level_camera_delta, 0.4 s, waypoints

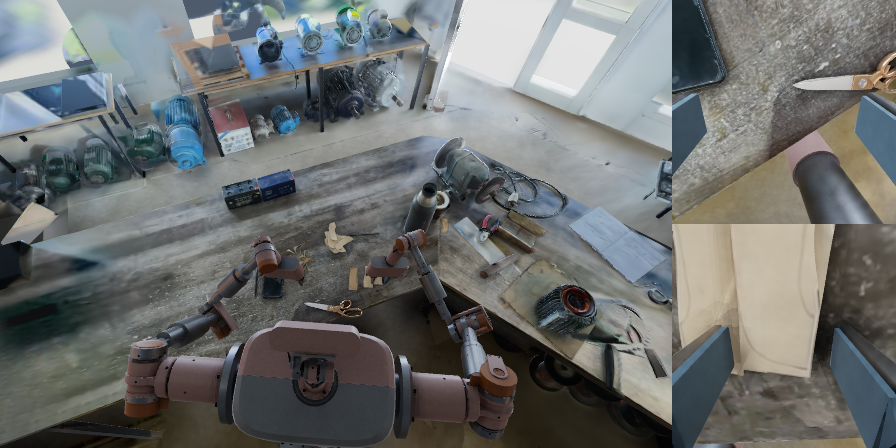R 191 1369 603, -16 99 -1, 99 16 7, 48. L -147 1217 531, 18 98 3, 97 -18 -18, 78. Camera 1388, 1 84 54, 100 -1 0

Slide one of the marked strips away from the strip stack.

R500502500500500500497 L500500500500500500501
